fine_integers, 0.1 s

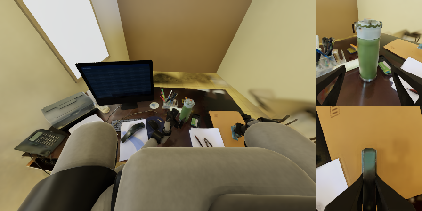R 377 -527 87, 37 -16 -92, -42 -91 -1, 18. L 467 -106 166, 71 -70 -11, -70 -71 1, 88. Base. Camera 62 60 683, 70 -1 -72, -1 -100 1
37700,-52702,8702,29324,-6480,6183,1843,46747,-10619,16559,18788,-7605,16681,8771,0,0,0

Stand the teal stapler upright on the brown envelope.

39579,-53045,6686,29240,-6419,6311,584,47906,-11919,16449,18757,-7677,16664,8896,5,0,0
